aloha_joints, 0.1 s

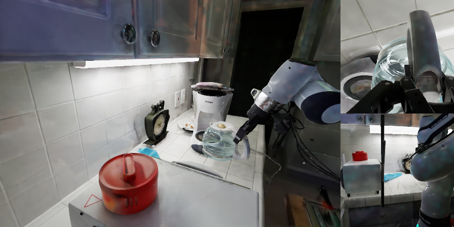R joints 24 -52 -45 -161 -54 135 39, 392 -137 166, 38 -12 -91, 32 95 1, 27. Camera 394 537 492, 39 -85 -34, -90 -43 3
[0.412, -0.909, -0.785, -2.804, -0.942, 2.348, 0.676, 0.33]

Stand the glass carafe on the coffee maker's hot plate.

[0.417, -0.896, -0.788, -2.793, -0.938, 2.358, 0.665, 0.00]
